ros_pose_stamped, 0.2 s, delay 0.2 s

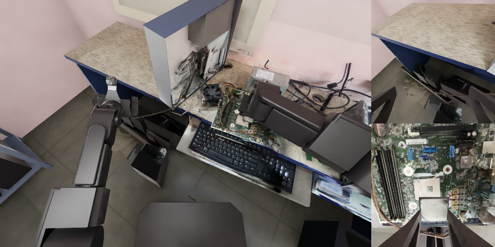R 552 -215 72, 14 -9 -99, -41 -91 2, 37. L 614 276 106, 86 10 -51, 2 -99 -16, 100. Base. Camera 217 25 603, 50 0 -87, 0 -100 0
right_pose: {position: {x: 0.5521, y: -0.2146, z: 0.0715}, orientation: {x: 0.974, y: -0.210, z: 0.079, w: 0.030}}
right_gripper: {position: 0.0365}
left_pose: {position: {x: 0.6137, y: 0.2762, z: 0.1058}, orientation: {x: -0.867, y: 0.033, z: -0.491, w: 0.073}}
left_gripper: {position: 0.0995}
base: {forward: 0.0000, left: 0.0000, turn_left: 0.000}

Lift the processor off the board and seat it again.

right_pose: {position: {x: 0.5176, y: -0.1953, z: 0.0885}, orientation: {x: 0.967, y: -0.206, z: 0.144, w: 0.040}}
right_gripper: {position: 0.0307}
left_gripper: {position: 0.0989}
